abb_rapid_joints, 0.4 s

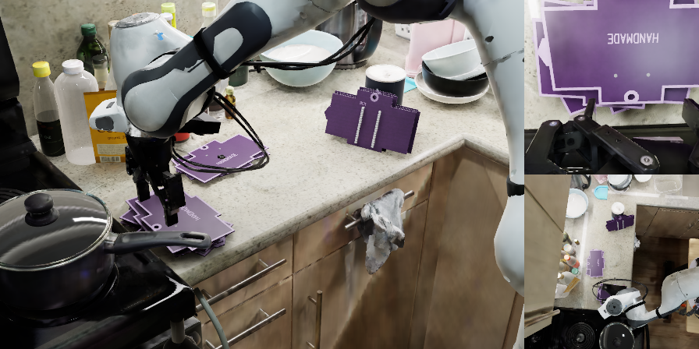R joints -5 37 22 -99 -18 132 -63, 645 165 60, -1 0 -100, -100 1 1, 88. Camera -243 638 764, 66 -52 -54, -62 -78 0
MoveAbsJ [-5.3,36.7,22.3,-98.7,-17.8,132.4,-62.9], vmax, fine, tool0;
g_MoveTo 88.4;

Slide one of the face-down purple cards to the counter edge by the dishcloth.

MoveAbsJ [-4.5,39.4,22.1,-97.7,-18.8,134.2,-63.2], vmax, fine, tool0;
g_MoveTo 88.3;
